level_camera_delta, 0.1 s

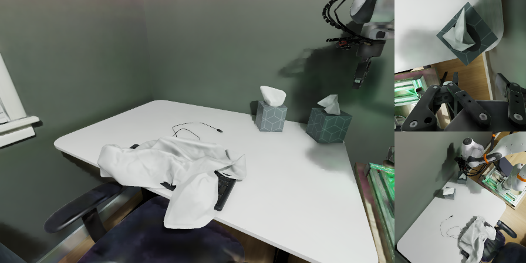R 652 180 783, -3 100 -3, 70 4 71, 66. Camera 429, 0 44 90, 100 1 0

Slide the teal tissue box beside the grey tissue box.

R507501478503501497499
